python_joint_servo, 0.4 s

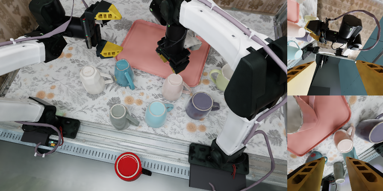R joints 39 106 97 -83 0 85, 252 -85 155, -4 -3 -100, -69 -72 5, 45. L joints -18 69 36 36 75 -109, 230 75 293, 1 -100 1, 28 1 96, 91. Camera -119 -67 701, 40 8 -91, 20 -98 0
right.servo_j([0.674, 1.852, 1.695, -1.457, -0.006, 1.476])
right.gripper.move(0.045)
left.servo_j([-0.315, 1.207, 0.630, 0.632, 1.302, -1.900])
left.gripper.move(0.091)

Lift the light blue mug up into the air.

right.servo_j([0.826, 1.673, 1.519, -1.419, -0.008, 1.426])
right.gripper.move(0.046)
